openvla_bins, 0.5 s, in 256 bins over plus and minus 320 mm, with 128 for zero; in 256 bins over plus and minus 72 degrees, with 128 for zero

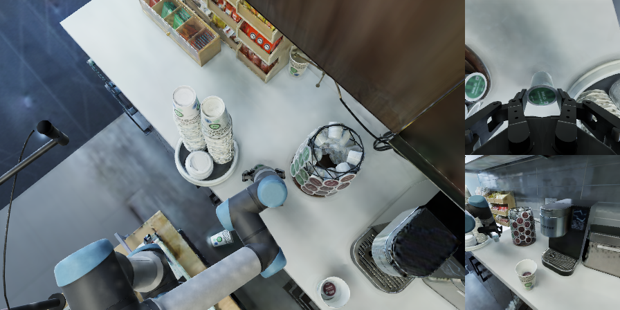R 94 54 1182, -3 -14 99, -100 7 -2, 44. Camera 1240, -1 -28 -96

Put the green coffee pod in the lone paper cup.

128 127 119 128 128 128 90
